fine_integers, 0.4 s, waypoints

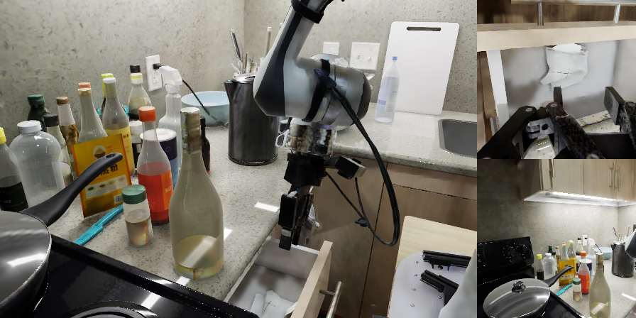R 321 -48 13, 0 41 -91, -1 91 41, 48. Camera 159 469 422, 43 -81 -41, -88 -47 0
32138,-4797,1319,-104,30688,6540,4817

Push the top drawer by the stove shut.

32022,-4917,1236,-97,30727,6547,4451
